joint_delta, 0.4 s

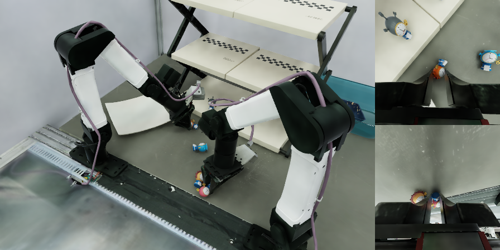R joints 63 94 50 -44 1 89, 89 -58 14, 0 1 -100, -45 -89 -1, 21. L joints -20 89 33 9 24 27, 298 137 20, 43 -60 -67, -82 -57 -2, 29. Camera -395 -261 700, 65 38 -65, 51 -86 0

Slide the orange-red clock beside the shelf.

R500500503500500500484 L506490508414597611489
